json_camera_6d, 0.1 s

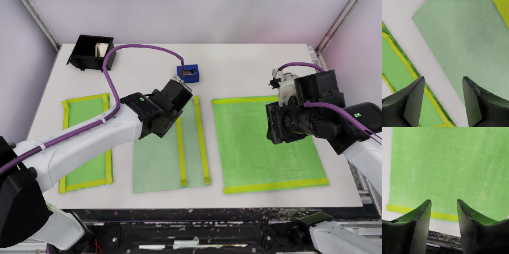R 233 14 600, -15 -5 99, 96 -25 13, 35. L -124 -22 676, -16 -18 97, 76 61 24, 49. Camera 709, 1 -45 -89
{"right": {"position": [0.233, 0.014, 0.600], "rotation": [-0.240, -0.967, -0.089, 0.960, -0.250, 0.130], "gripper": 0.035}, "left": {"position": [-0.124, -0.022, 0.676], "rotation": [0.633, -0.773, -0.041, 0.757, 0.607, 0.241], "gripper": 0.049}}

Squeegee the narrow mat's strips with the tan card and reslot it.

{"right": {"position": [0.233, 0.014, 0.600], "rotation": [-0.240, -0.967, -0.088, 0.959, -0.250, 0.132], "gripper": 0.036}, "left": {"position": [-0.094, -0.058, 0.679], "rotation": [0.760, -0.646, -0.071, 0.637, 0.718, 0.280], "gripper": 0.054}}
